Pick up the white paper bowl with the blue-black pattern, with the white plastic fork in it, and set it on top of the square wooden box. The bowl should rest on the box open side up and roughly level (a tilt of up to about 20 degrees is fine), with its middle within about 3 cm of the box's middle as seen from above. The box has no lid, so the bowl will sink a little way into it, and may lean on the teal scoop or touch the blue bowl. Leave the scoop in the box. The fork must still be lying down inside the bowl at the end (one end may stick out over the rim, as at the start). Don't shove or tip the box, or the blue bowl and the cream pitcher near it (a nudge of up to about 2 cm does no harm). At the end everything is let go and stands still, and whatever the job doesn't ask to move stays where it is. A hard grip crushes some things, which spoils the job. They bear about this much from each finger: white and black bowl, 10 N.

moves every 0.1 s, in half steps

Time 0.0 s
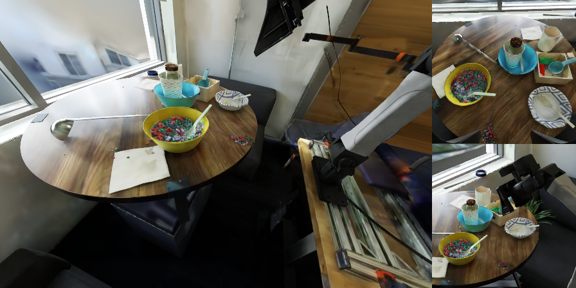C542 R520516352430567526534499594075

R508512512509492495495
R514524523516484489495
R524540536525476482492
R528556542527468477500
R528562542531462474490
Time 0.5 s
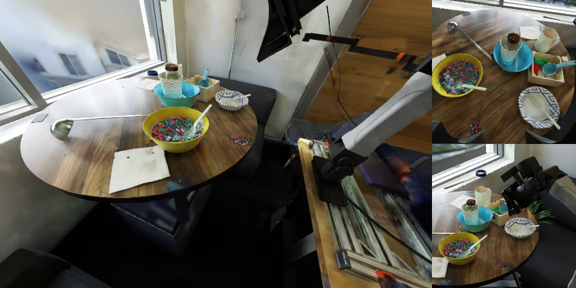C542 R523520357432568528527488596058

R525560543533460475500
R524558541533458475490
R522556540534458476500
R521556542534458476489
R520556544534456476500
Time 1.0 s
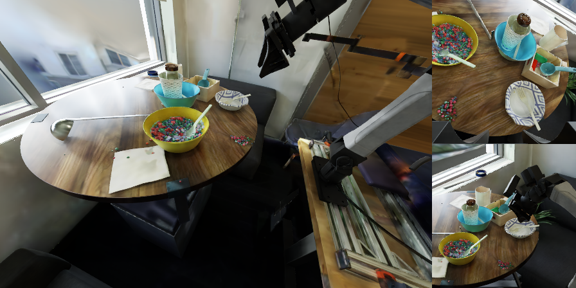C542 R529530365437573527503468595050

R520558544534458476489
R520558545534458476500
R517558542534456477489
R517558542534456477500
R513560540535458478495
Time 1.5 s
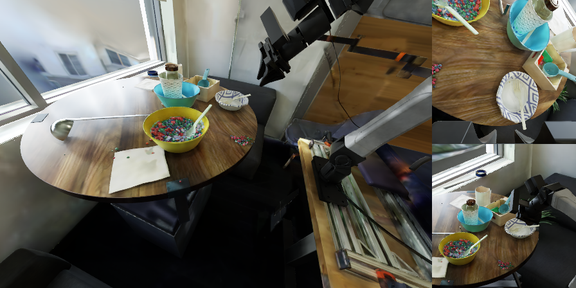C542 R534542374443577528473450582030

R511560540535458478505
R505542528527468483500
R503538529524472484500
R502534527523474486500
R504544526522476485500
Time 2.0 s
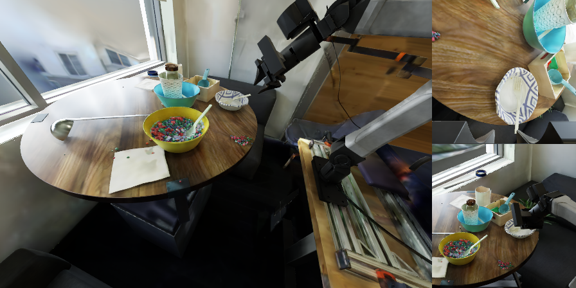C542 R535549379445578529455442568033

R507538518516482487500
R504532515516484489500
R501526513515486491500
R503528512513488490500
R504530511511490490500
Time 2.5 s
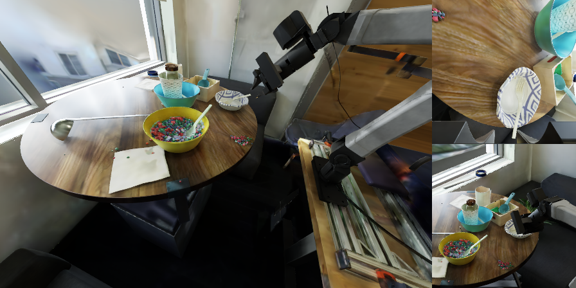C542 R535554382446578530444439556033

R505532509509490489500
R505534509509492489500
R506536507507492490500
R507532505504494491500
R506526502501496492500
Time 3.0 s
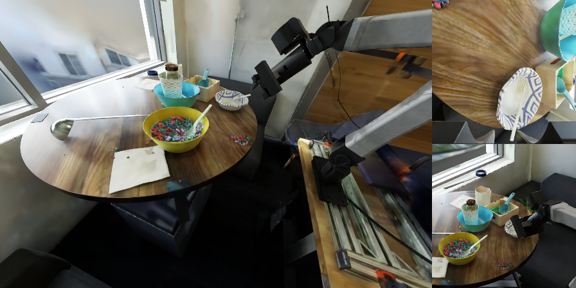C542 R534556383446578532440438550033

R508522501501498494500
R508524501499500493500
R509524499499500493500
R510526498499500493500
R510522498498500495500
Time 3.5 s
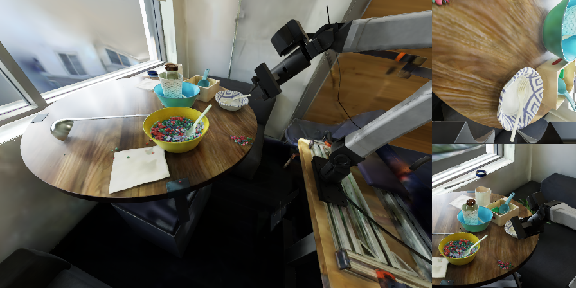C542 R535557383447578532439438549033

R507516499
R502506501
hold
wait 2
R495522511
R492540518
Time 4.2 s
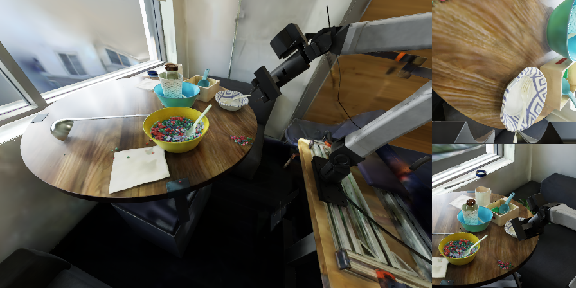C542 R535560384448579532438439549033

R489544519
R484540517
R478524515
R474518515
R477516512
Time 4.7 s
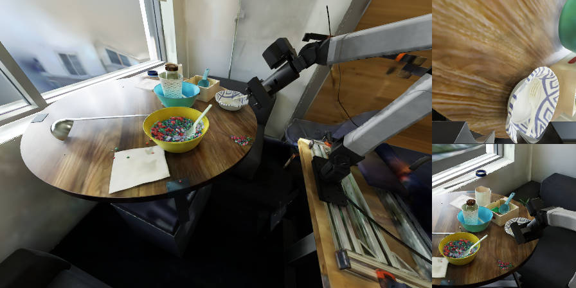C542 R534568387449580532437440550033

R480516511
R482514507
R482512507
R482514505
R484514506
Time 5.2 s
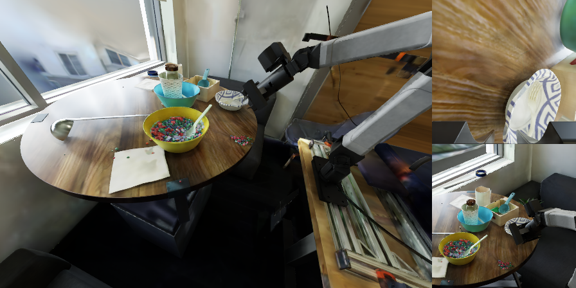C542 R531570389449579533438439550033

R488510503
R491506501
R492502499
R494502498
R495502496
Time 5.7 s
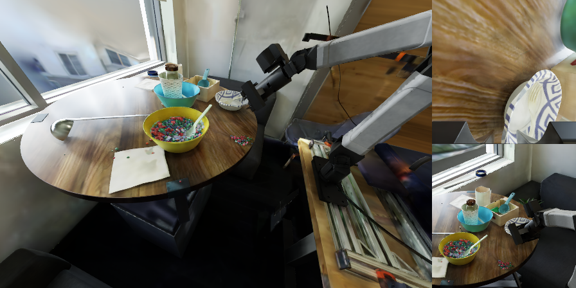C542 R530571389449579533438439550033

R495502496
R497500497
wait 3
R498498499498498499475
R498498499498498499475
R498498499500498500487
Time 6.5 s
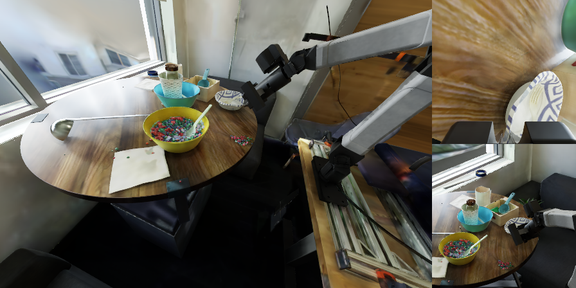C542 R530571389448579532438440550006

hold
hold
hold
R500486500
R500474500
R497448501
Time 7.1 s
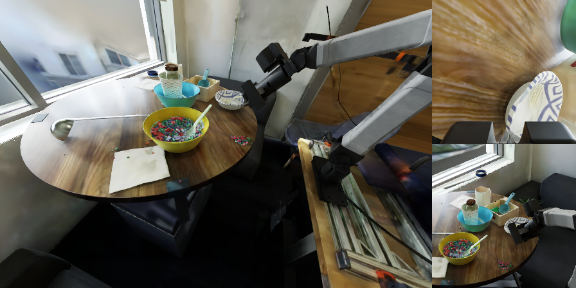C542 R530571389448580531437440550007

R497426503
R492414508
R490416509
R484430513
R478446517494500493500
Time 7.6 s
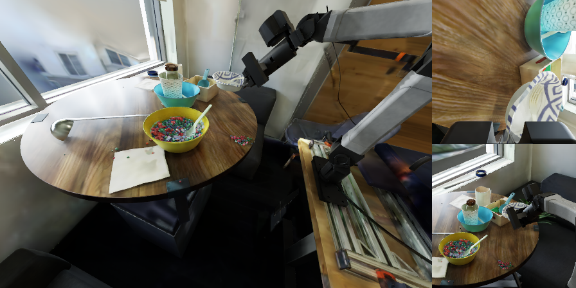C542 R525552393445577533440436548007

R490476509493502491500
R503496499495502491500
R513510490495502491500
R513510490497500492500
R509506495
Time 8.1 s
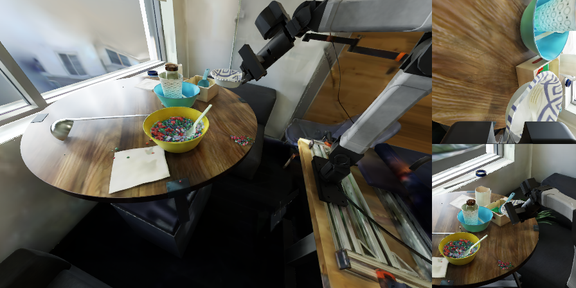C542 R524550394448579531438439549007

R505502498
hold
hold
hold
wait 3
R481496514
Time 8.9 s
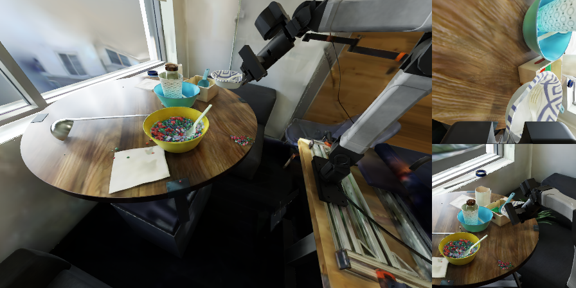C542 R524550393448580531437440550007

R463492525
R439488541
R428490550502498501500
R435492546
R437498545502498501500
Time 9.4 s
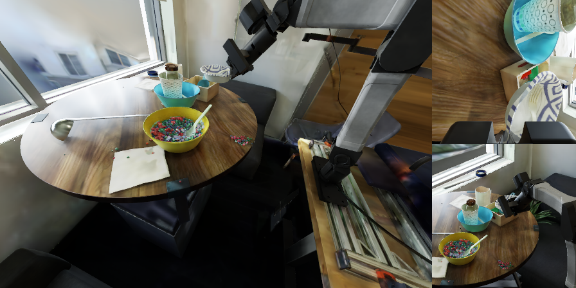C542 R512548402447579531437439548007

R435502544
R436504542
R441516540499498497500
R453526532
R462530527
